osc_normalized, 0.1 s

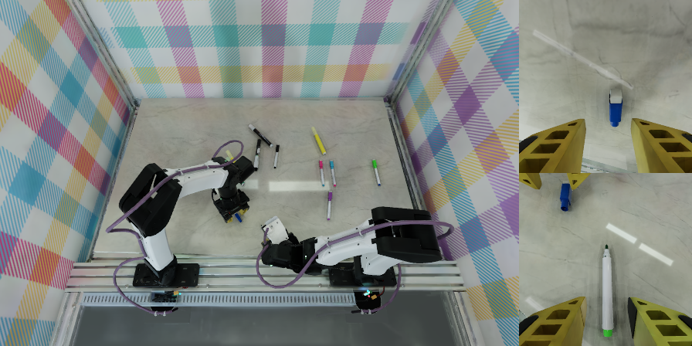R 113 -29 31, 59 37 -72, 55 -83 2, 33. L 195 95 31, -18 -9 -98, 55 -83 -3, 36. Camera -169 1 952, 50 1 -87, 0 -100 -1

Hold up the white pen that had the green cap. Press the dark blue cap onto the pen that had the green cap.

[0.000, 0.003, -0.019, 0.000, 0.000, 0.000, 0.27, 0.000, -0.001, -0.018, 0.000, 0.000, 0.000, 0.19]
